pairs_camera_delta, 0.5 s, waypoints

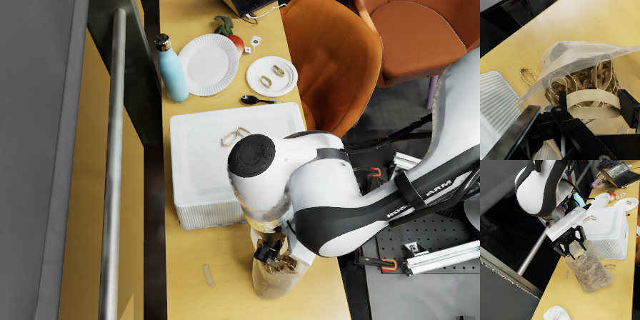R 89 178 785, 22 54 81, -47 79 -40, 56. Camera 1009, 0 -45 -89

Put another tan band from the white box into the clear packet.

position x=+7 y=+15 z=+19 rotation rx=+0.2 ry=+0.0 rz=+0.4 grip=-40
